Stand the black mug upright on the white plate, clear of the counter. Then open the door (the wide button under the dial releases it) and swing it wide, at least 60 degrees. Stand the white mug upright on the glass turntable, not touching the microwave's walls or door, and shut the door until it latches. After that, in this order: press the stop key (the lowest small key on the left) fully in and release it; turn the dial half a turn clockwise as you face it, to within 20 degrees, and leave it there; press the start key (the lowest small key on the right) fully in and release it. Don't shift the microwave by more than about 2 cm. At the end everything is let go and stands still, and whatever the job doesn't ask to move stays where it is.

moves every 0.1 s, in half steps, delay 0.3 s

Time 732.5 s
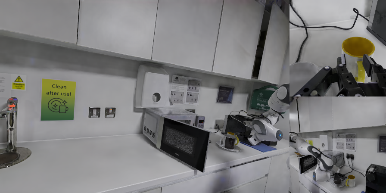C506 R720591555485535593599503515036e697491419

R522526505501504493500
R518522505499504494500
R514518502499502494500
R509514500499500494500
R508512498501500493500
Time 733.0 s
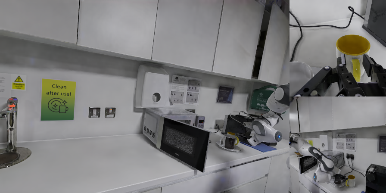C506 R722594556488534593599503511036e696492422

R508510498499500494500
R508512498499500494500
R505510497
R504508498
hold
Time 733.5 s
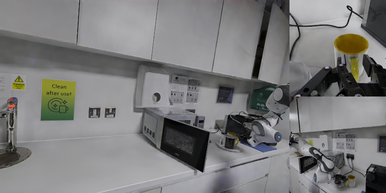C506 R723594556489535593599502511036e696492423

hold
hold
hold
hold
R499522507500496500500
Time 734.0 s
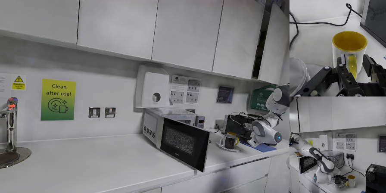C506 R724596556490535593599500511036e696493425

R498546514
R499564518500494500500
R501574522499494498500
R503564521
R506552517
R506530513
R504514509
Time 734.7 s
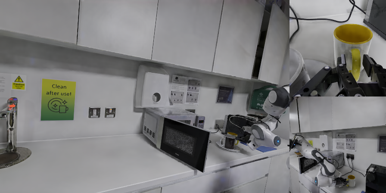C506 R723605558486535593599500514036e695496430

R504504505500500500464
R503498503501500502464
R503498501501500502468
R504500498501500502477
R502500499498500501486
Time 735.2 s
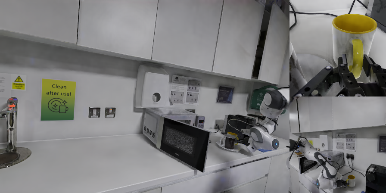C506 R723608560486535593599500515023e695499435

R502500499498500501486
R499500498498500501486
hold
hold
hold
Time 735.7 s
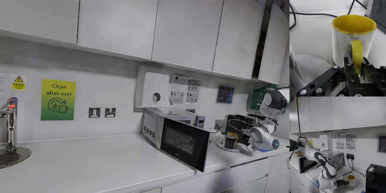C506 R724608560487534593599500514014e695499435

hold
R499488498
R499474498
R499454498
R499432498
R497434499
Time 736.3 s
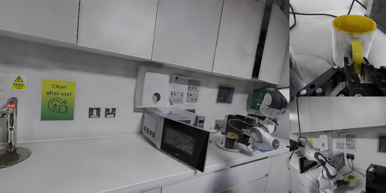C506 R724608560486535593599500515014e695498434

R496442500
R493456499
R492470497
R492478497
R492486497
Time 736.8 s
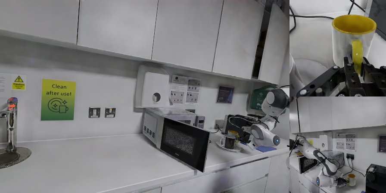C506 R725602560487536592599499514014e696496431

R494494496
R494500496
R496504495
R496504495
hold
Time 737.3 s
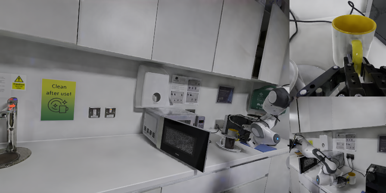C506 R724599560487535593599500514014e696495429

hold
R503498501
R504498500
R504498500
hold
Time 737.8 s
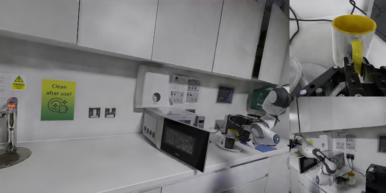C506 R723600560486536592599500515014e696495429

hold
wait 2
R497466497502498499490
R497430493502496499490
R484390481501492502490
R475362470501490502490
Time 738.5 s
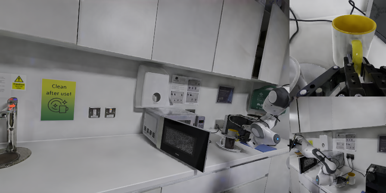C506 R723599560486535593599500515014e696494427

R457376456501488502490
R441402444501486502490
R429432438498484501490
R442464450498488501490
R438482452498488501490
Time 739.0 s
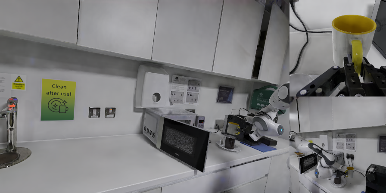C506 R719579556480534592598500522014e698489415

R433492450498488501490
R422498446497484499490
R435496455497488499490
R434494453499486498490
R432492452499486498490
